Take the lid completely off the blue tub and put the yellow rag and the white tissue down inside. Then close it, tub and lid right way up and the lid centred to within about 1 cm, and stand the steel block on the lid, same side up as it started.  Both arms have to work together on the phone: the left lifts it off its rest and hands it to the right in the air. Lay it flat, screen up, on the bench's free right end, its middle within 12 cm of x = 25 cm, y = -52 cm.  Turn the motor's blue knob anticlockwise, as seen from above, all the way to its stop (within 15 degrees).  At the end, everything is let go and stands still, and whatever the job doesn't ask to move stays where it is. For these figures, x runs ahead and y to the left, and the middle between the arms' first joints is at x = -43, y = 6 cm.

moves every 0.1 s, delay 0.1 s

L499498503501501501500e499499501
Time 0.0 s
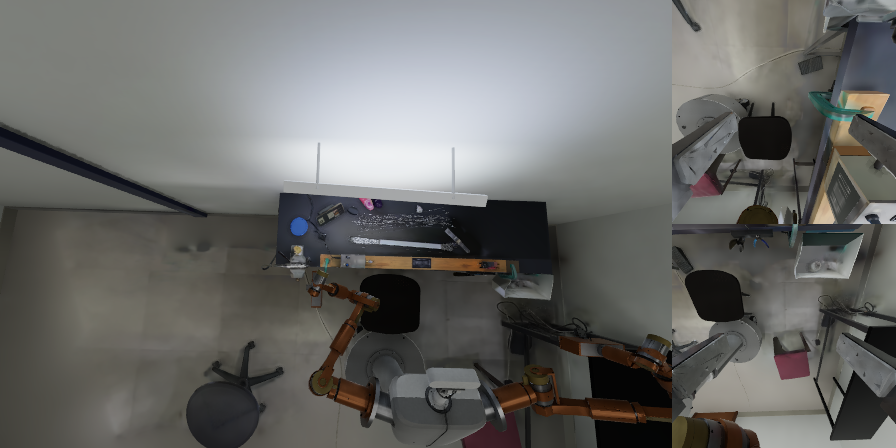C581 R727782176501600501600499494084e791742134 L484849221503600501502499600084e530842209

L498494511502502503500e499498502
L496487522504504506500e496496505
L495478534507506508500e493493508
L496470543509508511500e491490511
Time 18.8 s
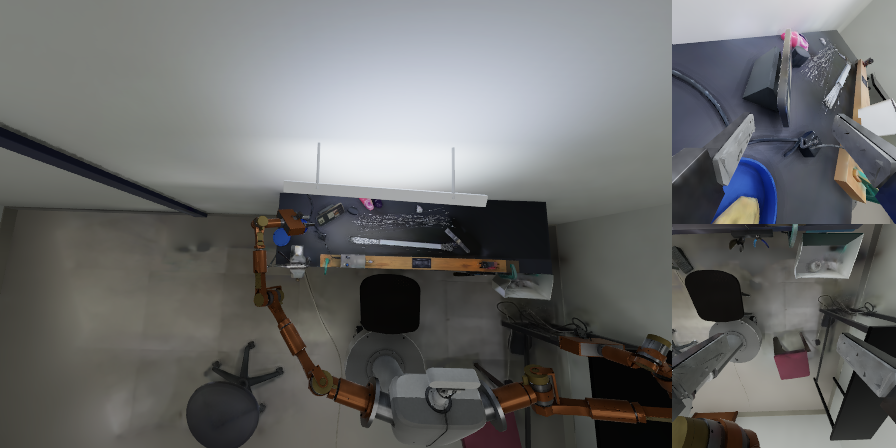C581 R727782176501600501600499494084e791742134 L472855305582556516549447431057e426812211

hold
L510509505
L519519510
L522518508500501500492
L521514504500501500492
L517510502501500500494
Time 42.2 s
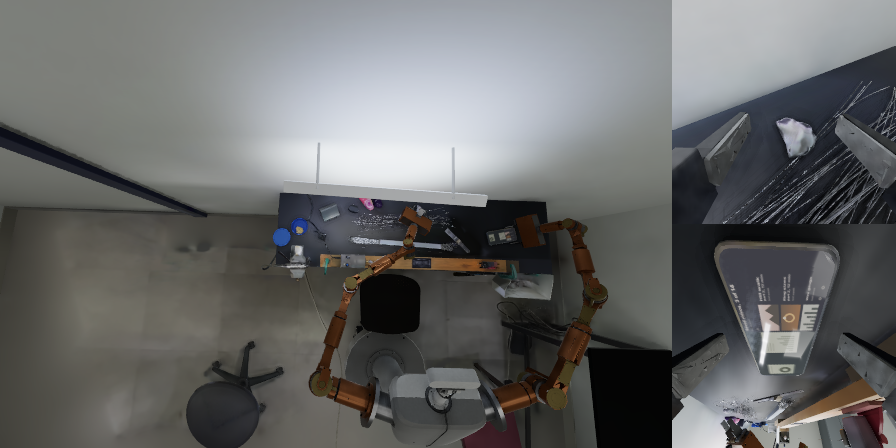C581 R739867287468594493518498402086e754770214 L620867325539558572588500452061e522820224

R501463487 L505510502502487499492
R501468489 L505512501501492500493
R500482494 L503510502501496500494
R500494498 L502508501500498500495
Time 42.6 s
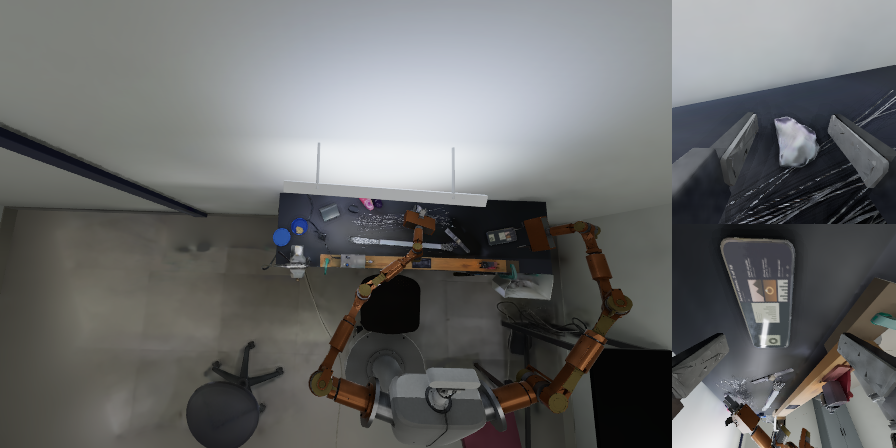C581 R739853282468594493518499402086e760760208 L621871327526556579595500469051e536821217

L501505501500499500468
L501503500500500500470
L501501500500500500488
L500501500500500500492
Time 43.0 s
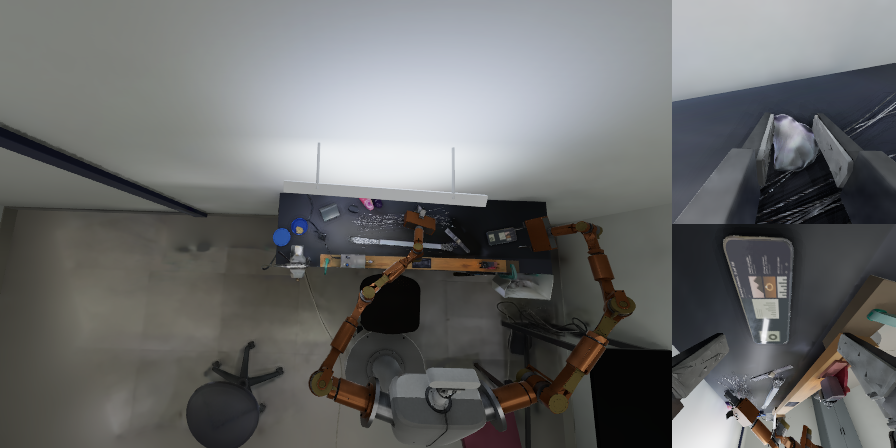C581 R739852282468594493518499402086e760758207 L621873327525555579595500470027e540821215

L500501500500500500492e497497503
L500500500500500500491e497497503
hold
hold
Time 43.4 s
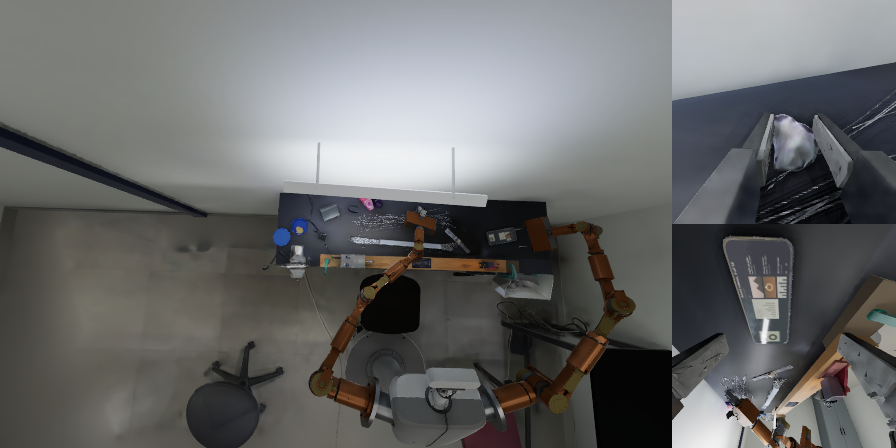C581 R739852282468594493518499402086e760758207 L622873327525555579595500470027e540820215

hold
L499495497
L498490495
L495482487497503502490
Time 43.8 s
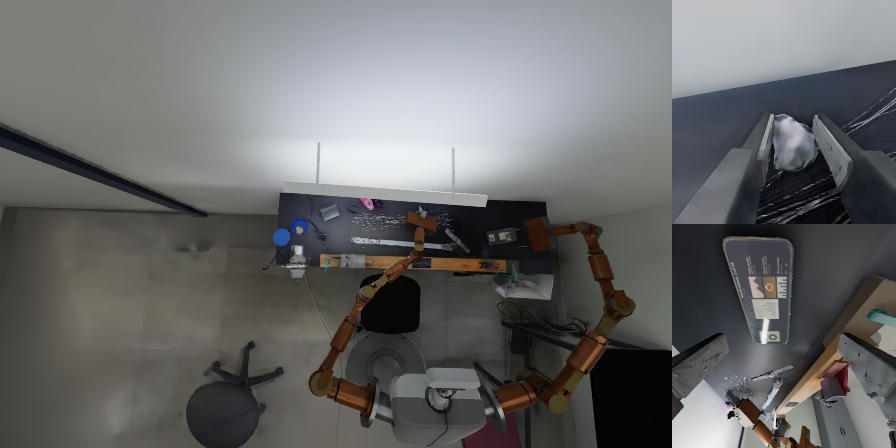C581 R739852282468594493518499402086e760758207 L622872325526556579595500469027e536820217

L493475480495506503490
L482472471489510504490
L473474463484514506490
L457479474486509504490
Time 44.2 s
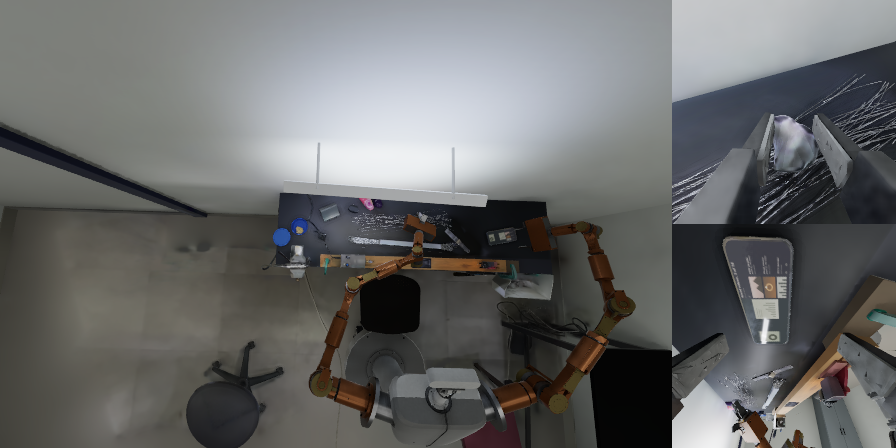C581 R739852282468594493518499402086e760758207 L618863314531567568590501457027e520817226

L448486484490503503490e444485516
L438494492492499504490e445488512
L435495495493498504490
L432496497494497503490
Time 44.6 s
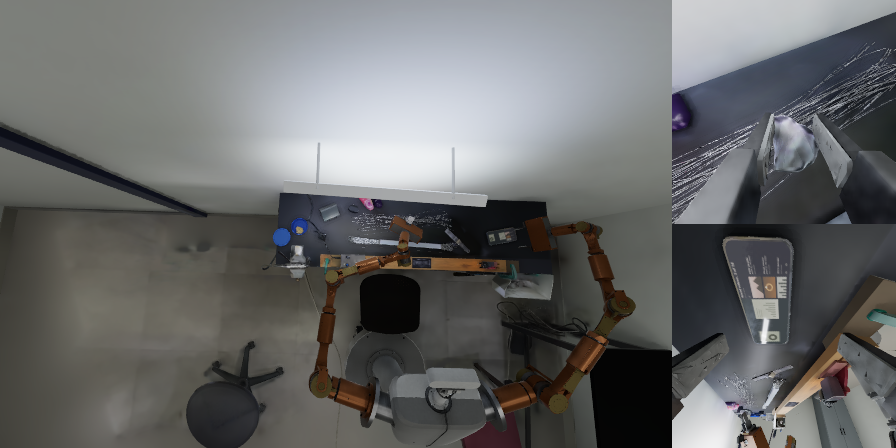C581 R739852282468594493518499402086e760758207 L596858308530577556588500453027e497811233

L433496496494497503490
L433497496493497503490
L433497496493497503490
L434496496494497503490
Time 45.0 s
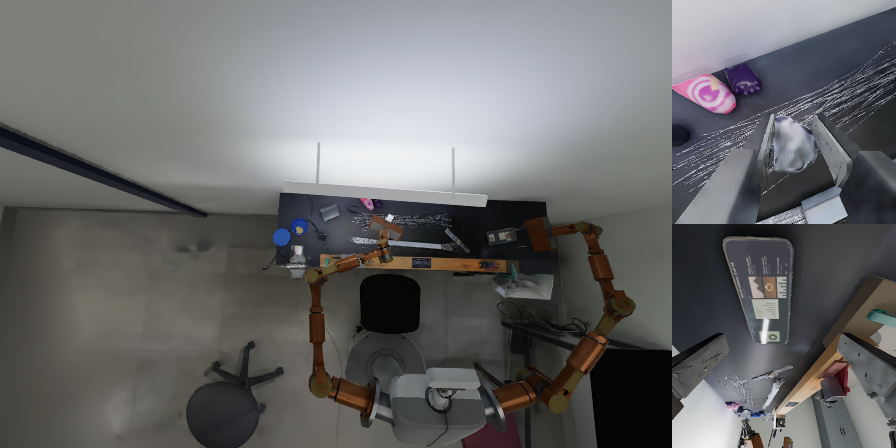C581 R739852282468594493518499402086e760758207 L568855308524583550590500457027e477809233

L434496495494497503490
L434497495493497503490
L433498496493496503490
L434499496494496502490
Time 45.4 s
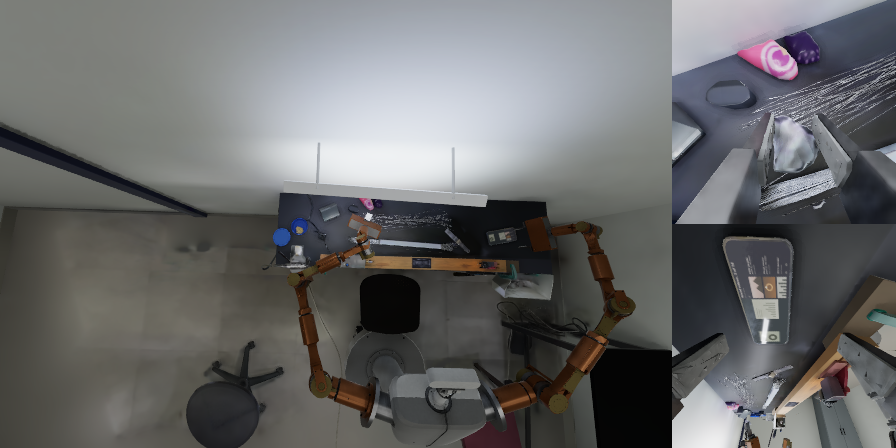C581 R739852282468594493518499402086e760758207 L541853307518589543592500460027e458807230

L434500496495496502490e459488485
L434503496495495502490e460489483
L434506496496495502490
L434507498497494501490
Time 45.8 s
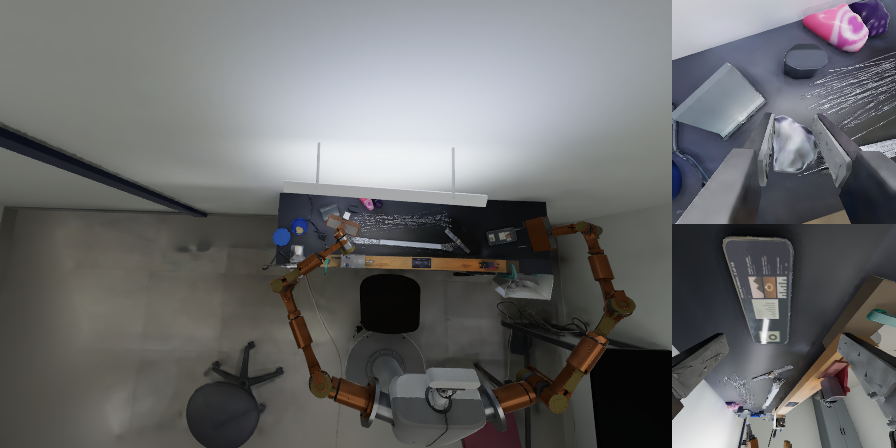C581 R739852282468594493518499402086e760758207 L513853307514592538594500466027e442804224

L434509497497494501490
L434509497496494501490
L434508497496494501490
L434508497497494501490
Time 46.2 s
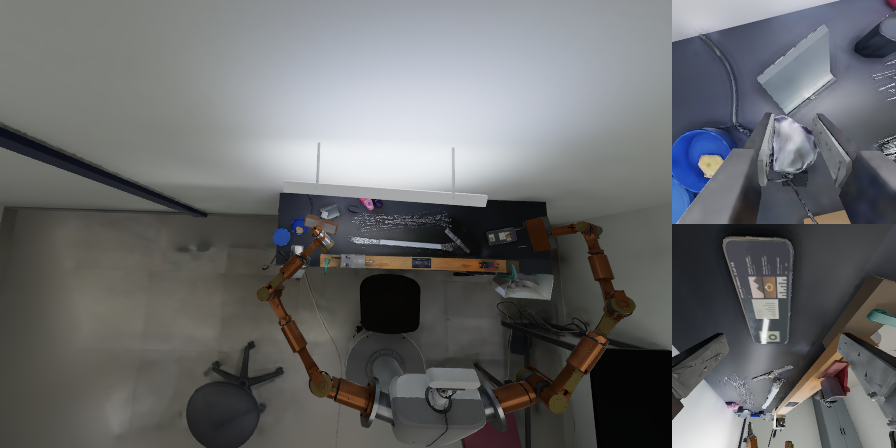C581 R739852282468594493518499402086e760758207 L486856307509593534596500473027e429802216

L435509497497494500490
L442508497497494500490
L449507497497495501490
L472504498498497501490
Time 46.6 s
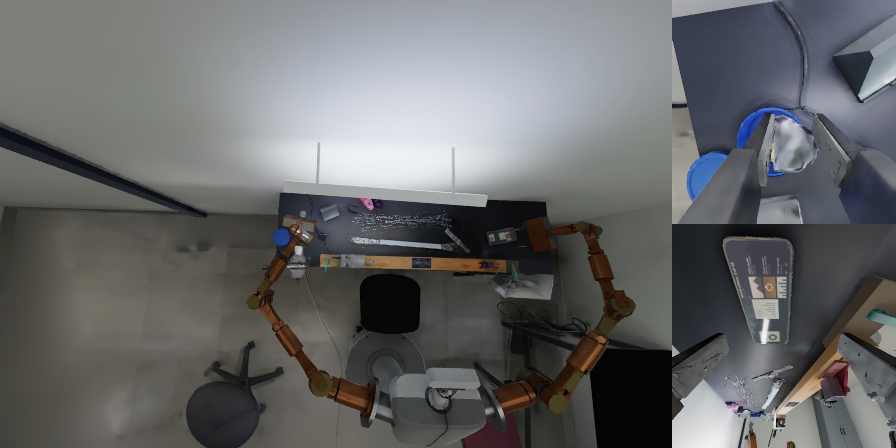C581 R739852282468594493518499402086e760758207 L460858307506595531598500481026e420801209

L492502499
L500502499
L501502499
L501501498
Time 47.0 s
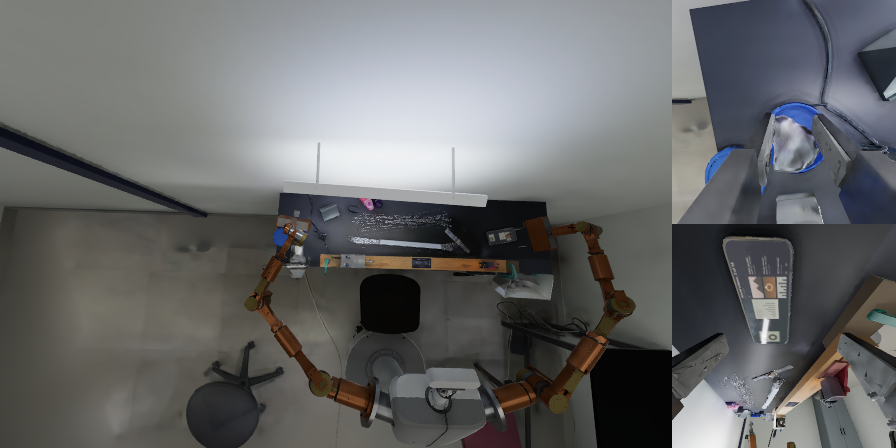C581 R739852282468594493518499402086e760758207 L455859307504595531599501483026e419801208

hold
hold
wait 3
L500508501
L501516502
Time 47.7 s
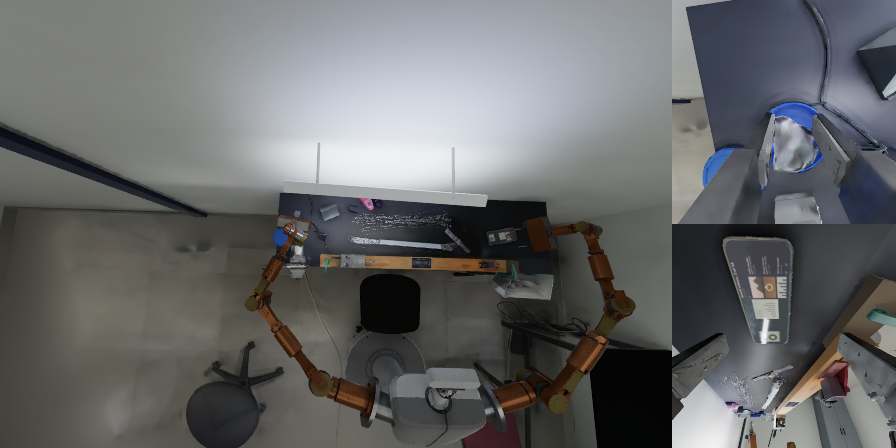C581 R739852282468594493518499402086e760758207 L455859307505595531599501483026e419801208

L501520501
L502521501
L501517501
L500512500
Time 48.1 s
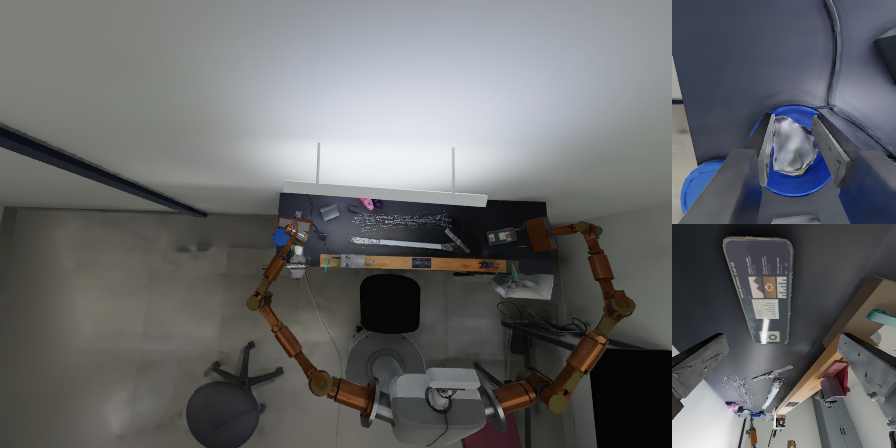C581 R739852282468594493518499402086e760758207 L456867307505595531599501483026e419803208

L500505500500500500515
L500501500500500500515
L500500500500500500506
hold
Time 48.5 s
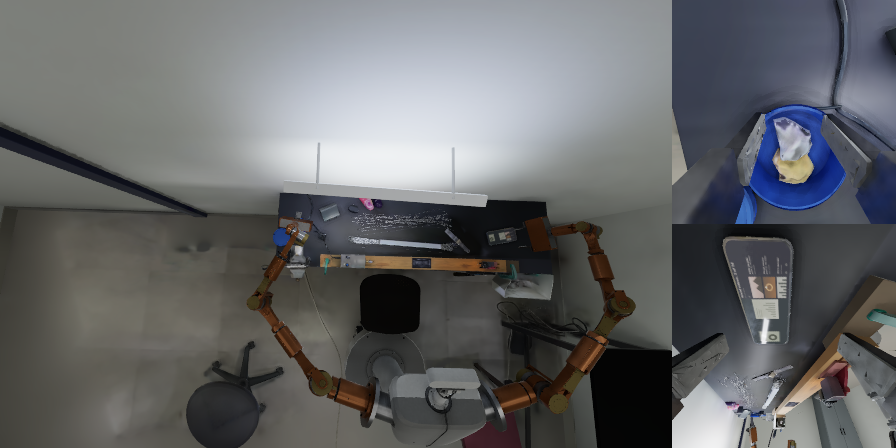C581 R739852282468594493518499402086e760758207 L456869307505595530599501483041e419804208

hold
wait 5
L497485498500499498500
L495469496500498497500
L481476485497489491505
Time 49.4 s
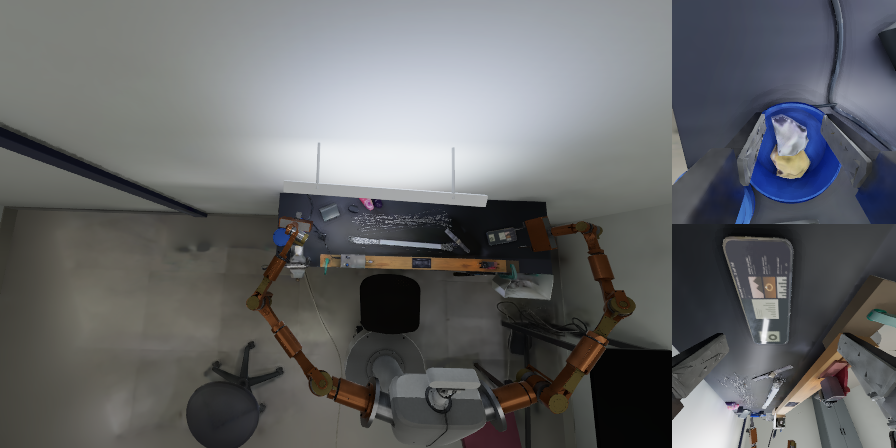C581 R739852282468594493518499402086e760758207 L456866307506595530599499484041e418803207

L468490474495480484505
L459499468494477481507
L458502467493477481506
L457502467493477481507
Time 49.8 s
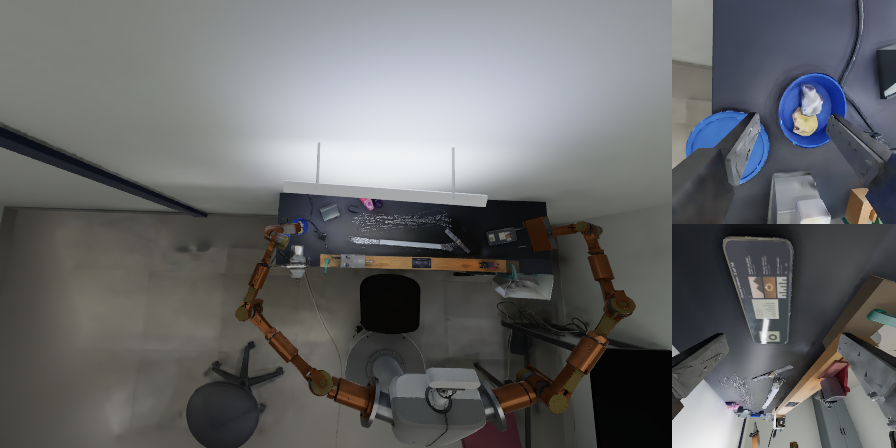C581 R739852282468594493518499402086e760758207 L443861296520594526596476512050e409800196

L458501467493476481506
L462501470494479483506
L467501474495482485500
L481501485497490492500
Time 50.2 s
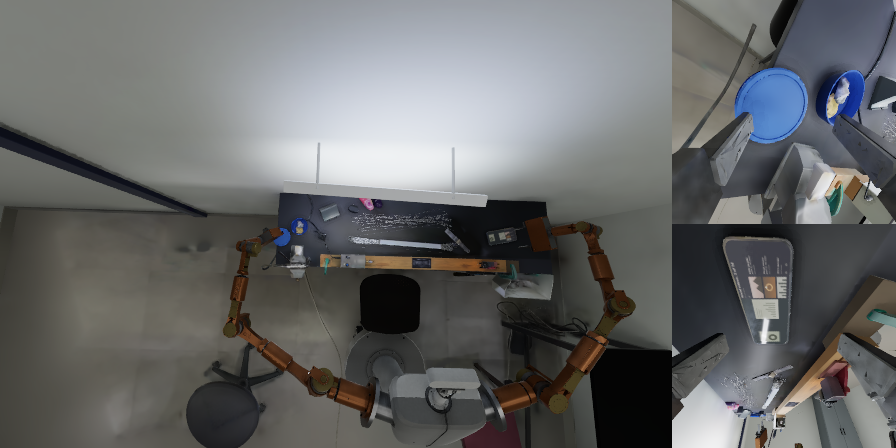C581 R739852282468594493518499402086e760758207 L427861284537589526578455544059e399796182

L494501495499497498500
hold
hold
hold
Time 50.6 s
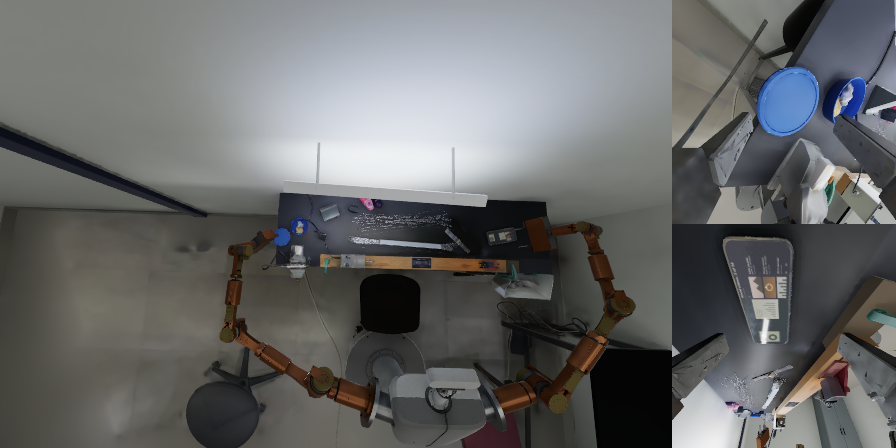C581 R739852282468594493518499402086e760758207 L423861282539588527573453549060e397795178

hold
L497507497504500495492
L495514494508500489492
L491525488512500482481
L488531485517499476484
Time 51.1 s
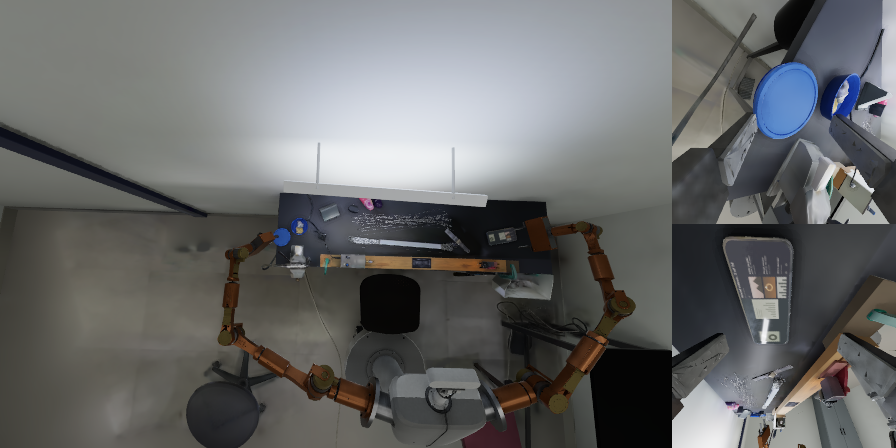C581 R739852282468594493518499402086e760758207 L423865281551579534567439543048e395795175

L491529489511498482486
L499524494505498490491
L508514502503500495493
L507510503
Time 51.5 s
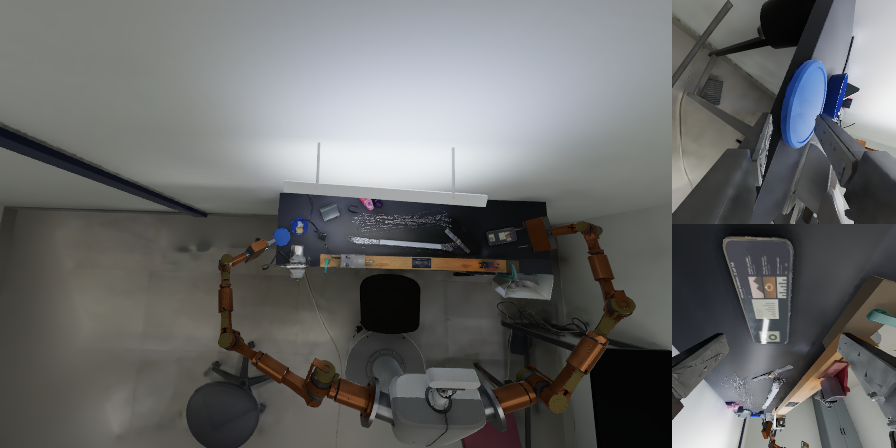C581 R739852282468594493518499402086e760758207 L421874278565561545551421533029e394799170

L505505503500500500479
L502502502500500500480
L500501500500500500495e501507498
Le500506498
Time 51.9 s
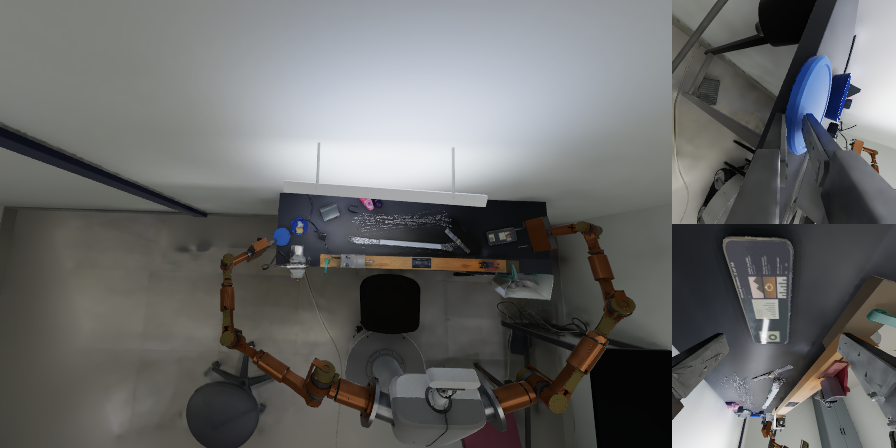C581 R739852282468594493518499402086e760758207 L423875280566559546549420533011e395801171

L500502498
hold
L499501500500501501504
hold
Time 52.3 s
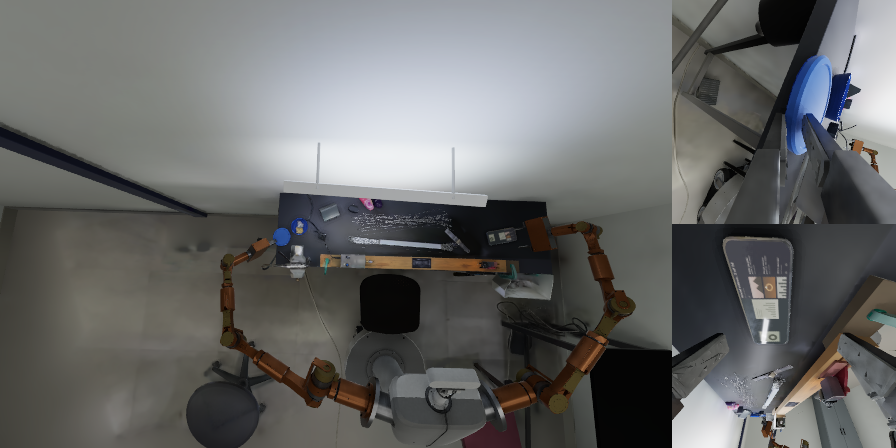C581 R739852282468594493518499402086e760758207 L422875280566559546549420533011e395802171

hold
L500493500
L500486500
L500476500
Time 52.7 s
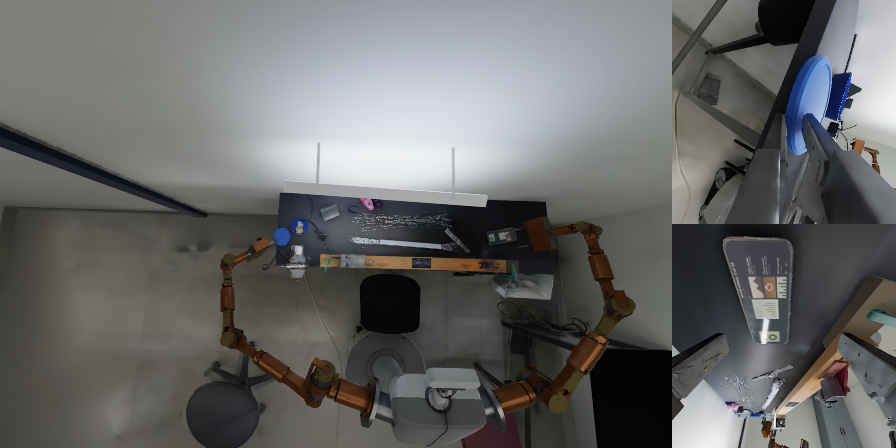C581 R739852282468594493518499402086e760758207 L423875279566560545550420533011e395802171

L500468500
L500465500
L500465501
L508471506
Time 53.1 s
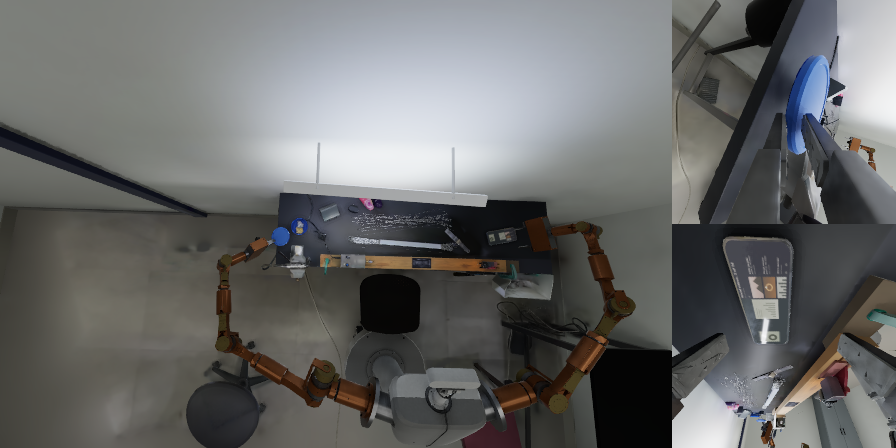C581 R739852282468594493518499402086e760758207 L423863279566561545550420533011e393795168

L516477511
L528484518
L537492523
L541495525
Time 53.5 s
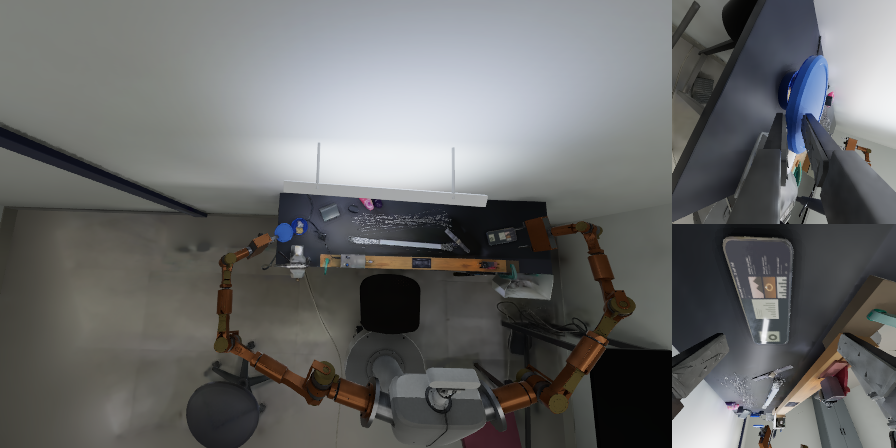C581 R739852282468594493518499402086e760758207 L431854284565561545551421534011e393794170

L540496525
L528503517
L515510510
L506515504
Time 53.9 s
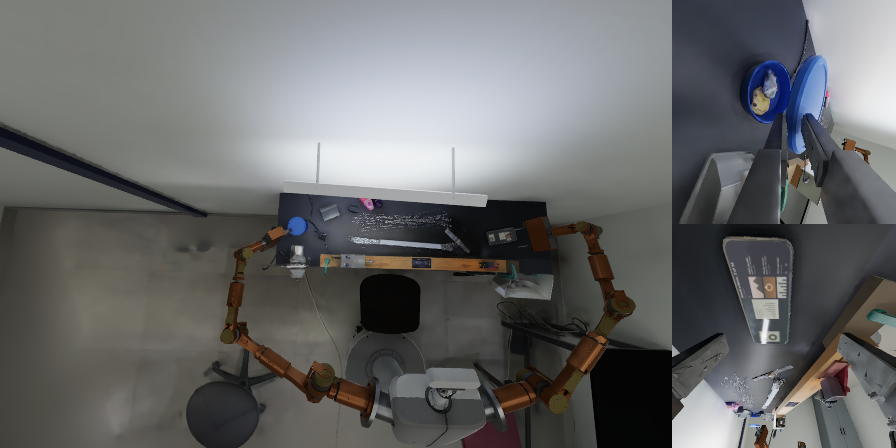C581 R739852282468594493518499402086e760758207 L446855292566560545550420533010e396799176

L502515502
L499509500
L500502500
hold
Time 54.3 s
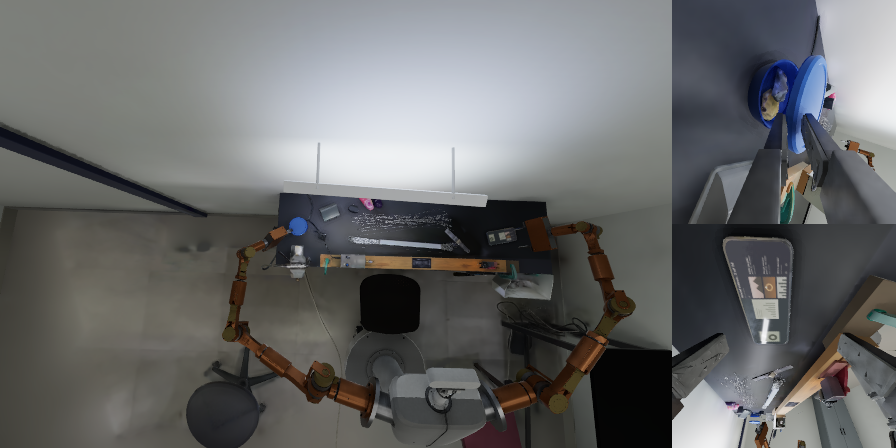C581 R739852282468594493518499402086e760758207 L446860292566561545551420533010e397801177

hold
L500503501500499499500
L501506502
L502512502501500498500
L502516503502500497500
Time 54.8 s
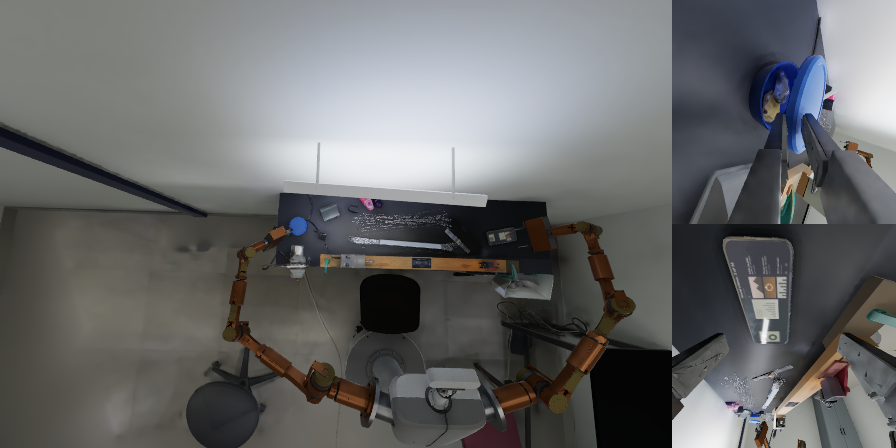C581 R739852282468594493518499402086e760758207 L446861293566559546549420533010e398803177

L502517503
L502515502
L501511501
L500510500
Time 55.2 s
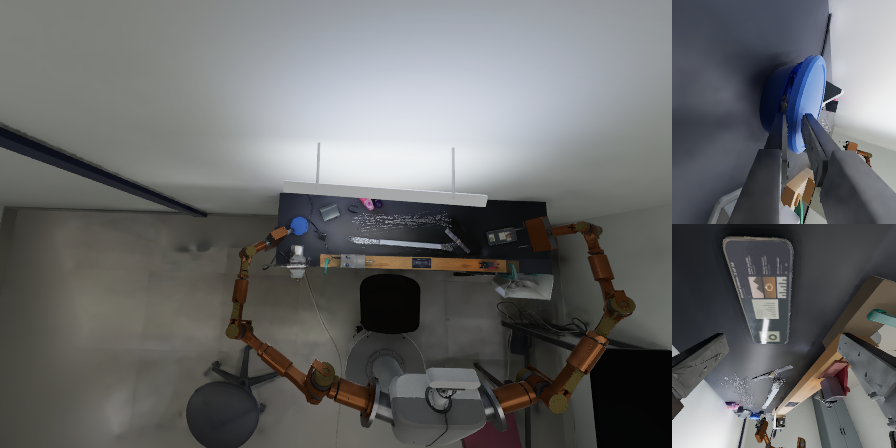C581 R739852282468594493518499402086e760758207 L447868294568557546547418532010e399806178

L500507500499500501500
L500505500
L500503501500500501517
L500502500500500500516
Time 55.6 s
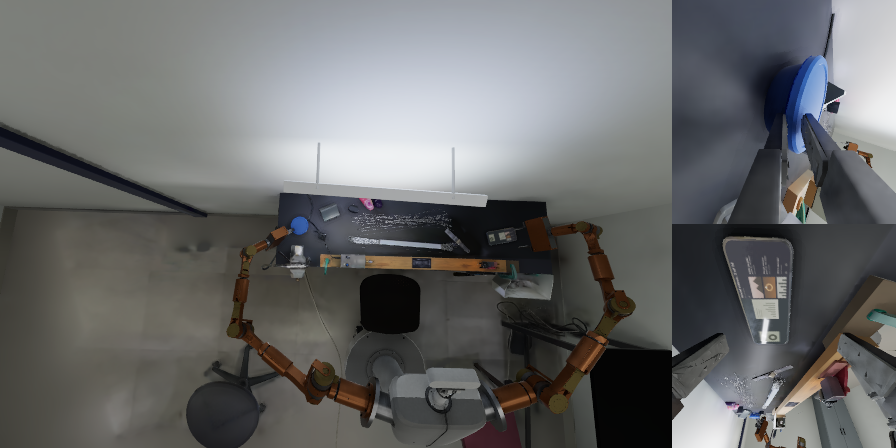C581 R739852282468594493518499402086e760758207 L447869294567558546548418532015e400807179

L501502499500500500506
L500500500
hold
hold
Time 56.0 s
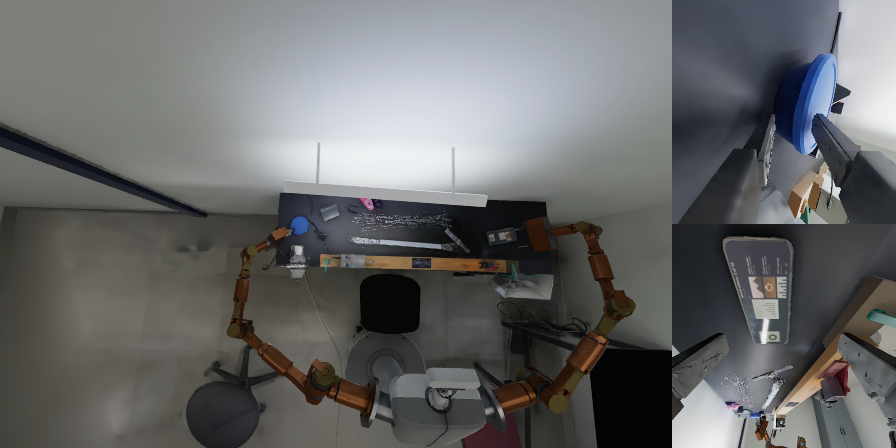C581 R739852282468594493518499402086e760758207 L447871294567558546548419533026e399807178

hold
L496497498
L492493495
L494478494499500500500
L495464495498499501500
L519467507494494506500
L542476518489489510500
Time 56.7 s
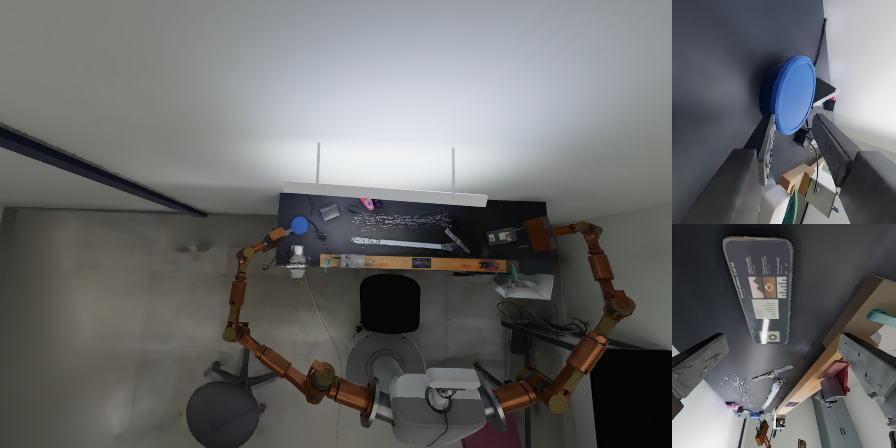C581 R739852282468594493518499402086e760758207 L445862292564562546549421537026e398802178

L557480523488488512500
L558482526487488514500
L562484526487488513500
L563484527487488513500
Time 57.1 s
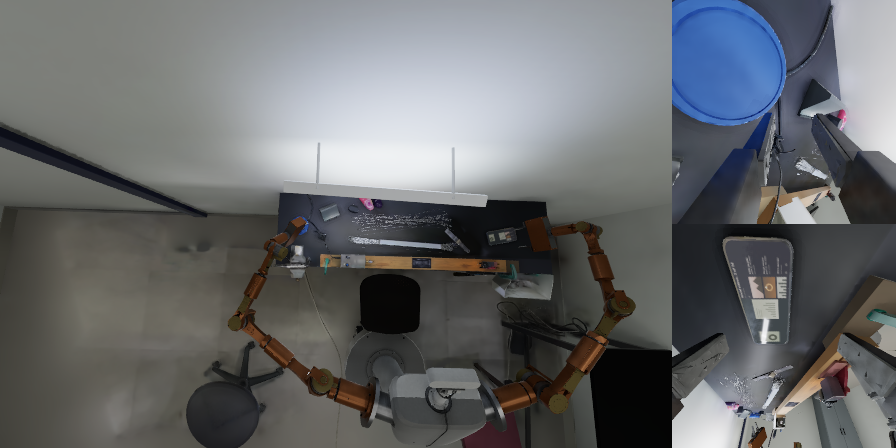C581 R739852282468594493518499402086e760758207 L467856300542581541551441563026e406799192

L562489526488489512508
L563492527489490510508
L562498527489491509514
L564500527490492508512
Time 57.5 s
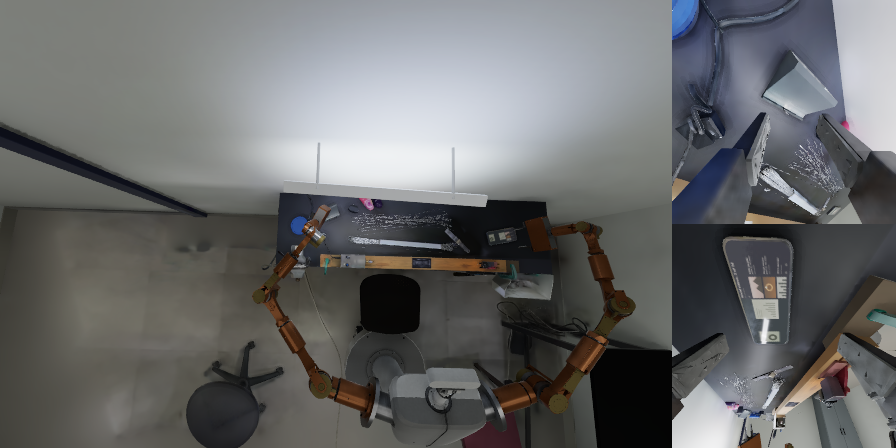C581 R739852282468594493518499402086e760758207 L492853310521593531547463580039e431798218

L564504526491492508517
L563506526492492508513
L557505523493493507514
L551504520493494505510
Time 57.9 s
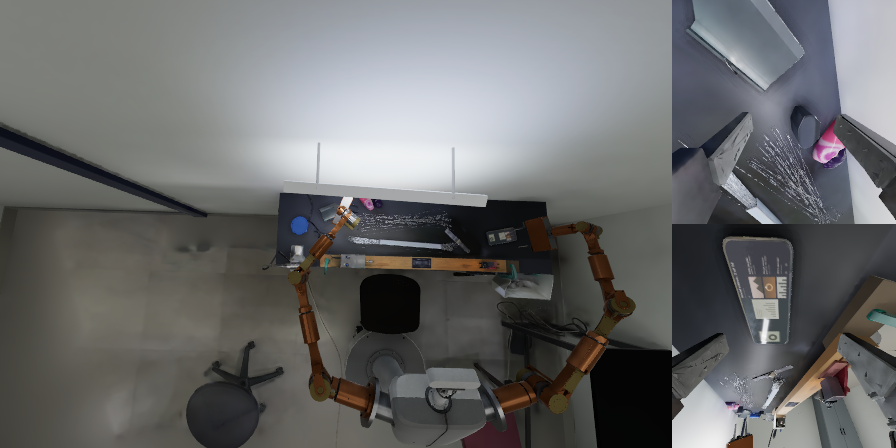C581 R739852282468594493518499402086e760758207 L517856320506598520539479590064e466794235

L529501510496497503500
L512499501
hold
hold
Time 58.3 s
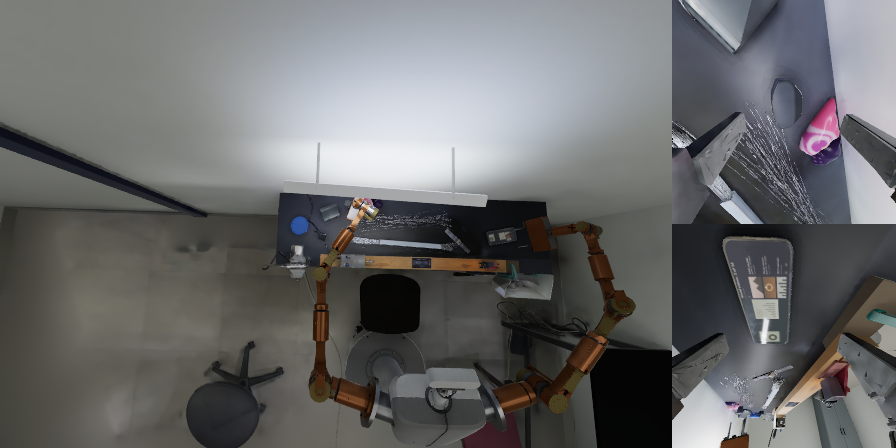C581 R739852282468594493518499402086e760758207 L528857323502599515537485592070e488791238

hold
L501515501500498500492
L501530501499496499492
L499530501499498500493
